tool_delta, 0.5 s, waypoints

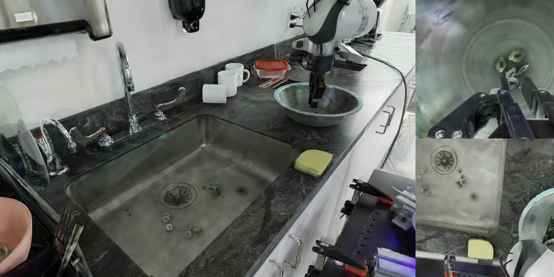R 340 373 826, 2 100 0, -15 0 -99, 20. Camera 572, -2 52 86, 100 3 0

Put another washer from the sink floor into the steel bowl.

R496487516500498502480
